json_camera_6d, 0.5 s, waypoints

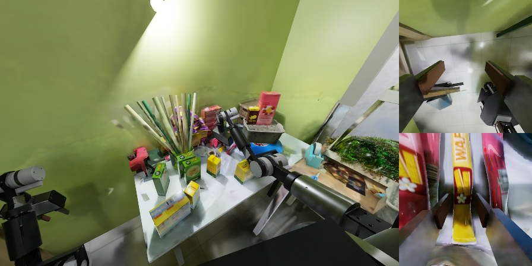R 189 100 956, 25 64 73, 68 42 -60, 35. L -659 382 590, -6 74 67, 91 -23 34, 62. Base. Head -14 34. Camera 643, 0 -82 -57
{"right": {"position": [0.189, 0.100, 0.956], "rotation": [0.691, -0.644, 0.328, 0.678, 0.420, -0.603], "gripper": 0.035}, "left": {"position": [-0.659, 0.382, 0.590], "rotation": [-0.403, -0.630, 0.664, 0.913, -0.230, 0.336], "gripper": 0.062}, "base": [0.000, 0.000, 0.000], "head": [-0.249, 0.599]}

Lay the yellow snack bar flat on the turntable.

{"right": {"position": [0.186, 0.092, 0.946], "rotation": [0.706, -0.598, 0.378, 0.678, 0.419, -0.604], "gripper": 0.032}, "left": {"position": [-0.659, 0.382, 0.590], "rotation": [-0.403, -0.630, 0.664, 0.913, -0.230, 0.336], "gripper": 0.061}, "base": [0.000, 0.000, 0.000], "head": [-0.248, 0.597]}
